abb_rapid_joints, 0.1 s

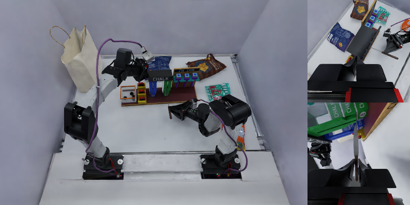R joints 24 109 15 83 -27 96, 278 -60 94, 61 77 -19, -28 -2 -96, 12. L joints -21 95 83 -24 30 21, 403 73 239, 47 -71 -52, -84 -55 0, 0. Camera -171 40 954, 49 0 -87, -1 -100 0
T_ROB_R: MoveAbsJ [23.8,109.4,14.7,82.7,-27.0,96.2], vmax, fine, tool0;
T_ROB_R: g_MoveTo 11.9;
T_ROB_L: MoveAbsJ [-21.2,94.8,82.6,-24.4,29.8,20.7], vmax, fine, tool0;
T_ROB_L: g_MoveTo 0.0;

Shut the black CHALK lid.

T_ROB_R: g_MoveTo 0.0;
T_ROB_L: MoveAbsJ [-20.3,91.5,84.5,-28.0,30.9,20.7], vmax, fine, tool0;
